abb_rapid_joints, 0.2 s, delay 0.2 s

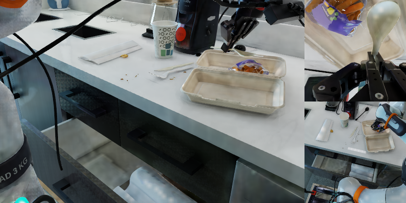R joints -75 54 75 -109 -32 125 -70, 622 -33 91, 7 43 -90, -98 19 1, 8. Camera -73 -385 309, 66 60 -46, 67 -74 0
MoveAbsJ [-75.1,54.4,75.0,-109.5,-32.3,125.4,-69.7], vmax, fine, tool0;
g_MoveTo 8.2;

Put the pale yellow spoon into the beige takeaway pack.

MoveAbsJ [-70.3,59.2,72.2,-102.2,-33.6,120.1,-79.0], vmax, fine, tool0;
g_MoveTo 0.0;
